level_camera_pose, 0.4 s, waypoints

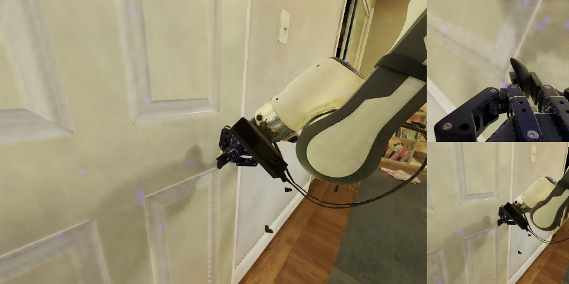R 29 208 477, -57 69 45, -69 -70 19, 18. Camera 314, 0 31 95, 100 0 0
R507552369443569545431430519018

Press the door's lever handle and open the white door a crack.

R514546360445570545450429550000
